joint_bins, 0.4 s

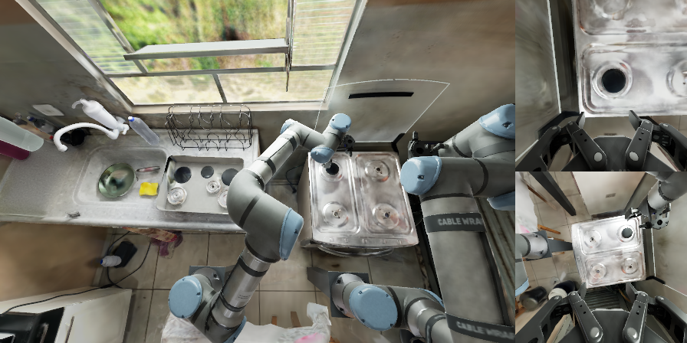R joints -92 -77 -104 -89 90 -83, 390 -449 411, 0 0 -100, 99 -16 0, 80. L joints -123 -143 -59 -68 90 58, 606 -243 108, -1 0 -100, -100 1 1, 88. Camera 145 -1 1083, 37 9 -93, 3 -100 -8

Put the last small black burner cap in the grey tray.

128 128 128 128 128 128 234 122 121 134 128 128 122 255
